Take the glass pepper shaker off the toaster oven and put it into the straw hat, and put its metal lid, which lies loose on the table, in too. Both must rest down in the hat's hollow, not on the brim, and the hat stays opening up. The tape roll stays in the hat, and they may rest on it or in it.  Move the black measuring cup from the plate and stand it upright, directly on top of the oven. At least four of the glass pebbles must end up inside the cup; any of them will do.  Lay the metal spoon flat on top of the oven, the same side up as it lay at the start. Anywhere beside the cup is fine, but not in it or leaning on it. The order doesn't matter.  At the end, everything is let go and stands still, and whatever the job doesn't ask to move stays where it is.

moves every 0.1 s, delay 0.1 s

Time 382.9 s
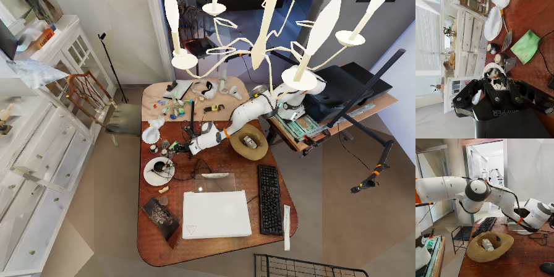C557 R441765394413550500549585521043e591700447

hold
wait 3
R500501502501500502490
R500501503501500503490
R500502504502500505490
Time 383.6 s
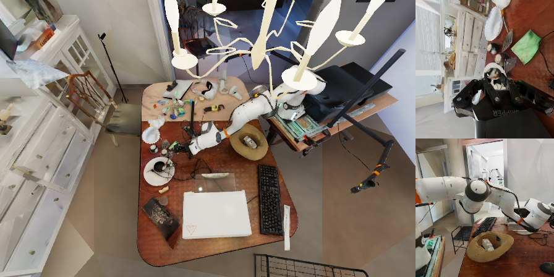C557 R441765394413549500548585521043e591700447

R501502503501500506490
R501502502501500506490
R501502502501500506490
R501501502501500506490
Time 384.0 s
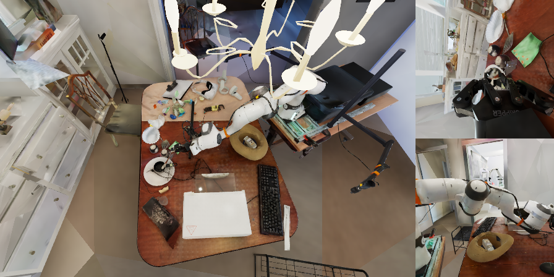C557 R441766396411545502545587522043e591702447

R500500503501499506490
R500499503501499506490
R500499503501499507490
R500499504501499507490
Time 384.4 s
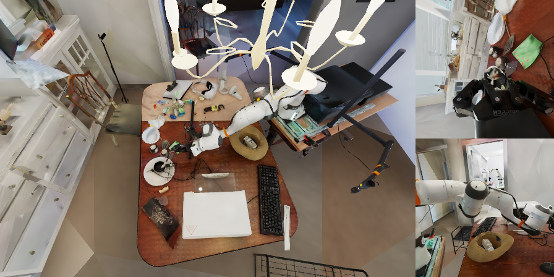C557 R441766396409541504541588524043e592703446

R500500503501499506490
R501499502501499504490e501497498
R500498501500499503490
R499495501
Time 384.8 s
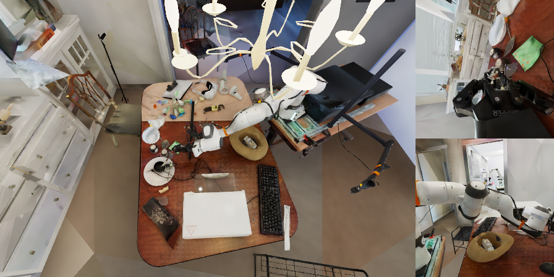C557 R441768397407537504537589526043e593704446

R498492501
R497491501
R498492502
R498495502
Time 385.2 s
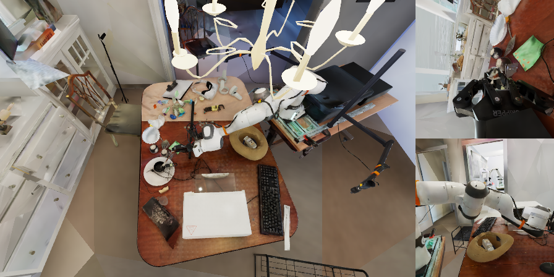C557 R441767397407536504535590525043e593704446

R500499502
R501502501
R502503501
R501503501
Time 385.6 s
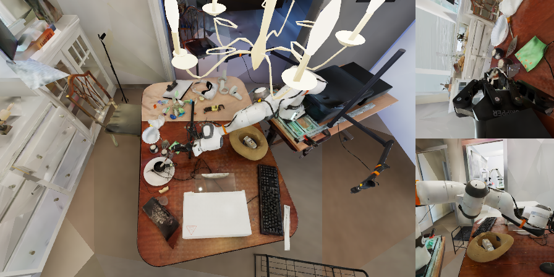C557 R440766397406535504535590525043e592703446

R501502500
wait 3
R501502499
R500505499
R500507499
R500509500
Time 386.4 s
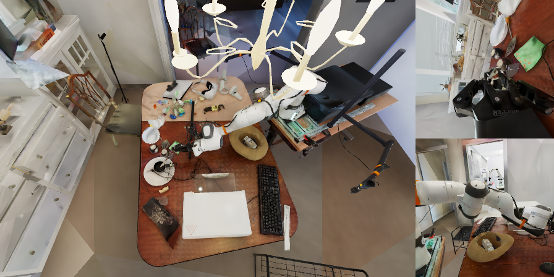C557 R441767397407536504535590524043e592703446

R499510500
R498510500
R498511500
R498511499
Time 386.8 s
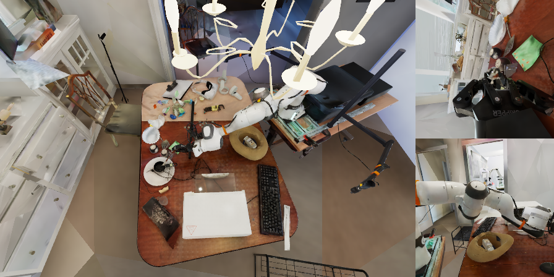C557 R441768398407536504536590524043e592704447

R499509499
R500507498
R500505498e496517519
R500503497e497515517
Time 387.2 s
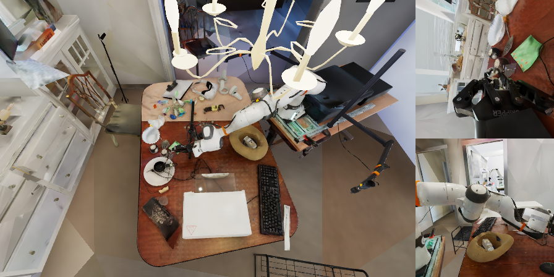C557 R441770398407536504536590524043e591707450

R499501498
R498499500
hold
R501500495
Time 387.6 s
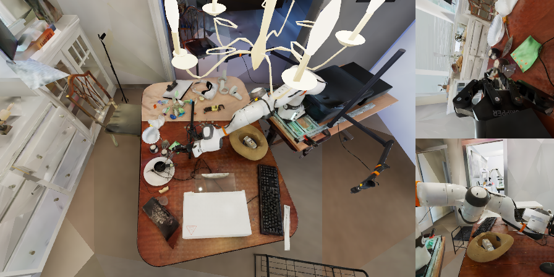C557 R440771399407536505536590525043e591710453

R502499492
R502498492
R501498494
R500498498
